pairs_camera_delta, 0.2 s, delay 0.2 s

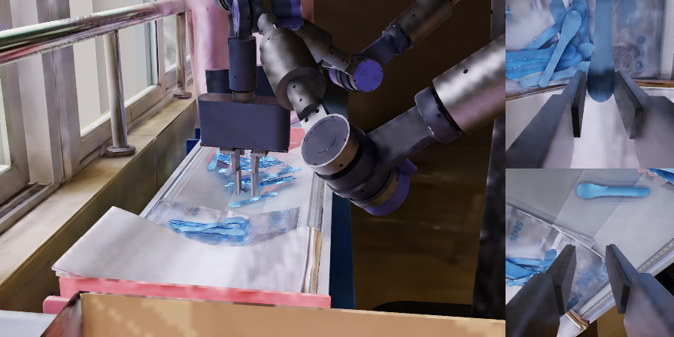R -10 -44 1317, 6 97 23, 88 -16 45, 25. L -12 34 1140, 2 91 41, 97 8 -24, 22. Camera 471, 0 -95 -31

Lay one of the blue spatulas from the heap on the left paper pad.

R: position x=-8 y=-5 z=+45 rotation rx=+2.4 ry=-28.7 rz=-10.3 grip=-1 | L: position x=-49 y=+15 z=-18 rotation rx=-1.1 ry=+38.3 rz=+14.0 grip=-5
